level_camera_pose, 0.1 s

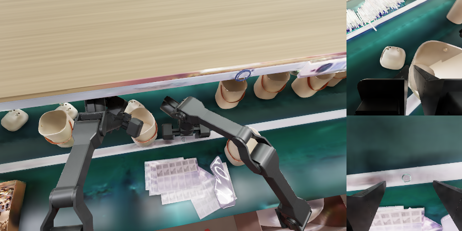R 50 790 315, 1 100 0, 100 -1 6, 85. L -173 671 357, 31 74 59, 89 0 -46, 6. Camera 822, 0 88 47, 100 0 0
R513698329501600500600499506085 L457668339531574559589500454006

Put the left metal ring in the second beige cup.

R512698329500600500600500507040 L457668339531574559589500454000
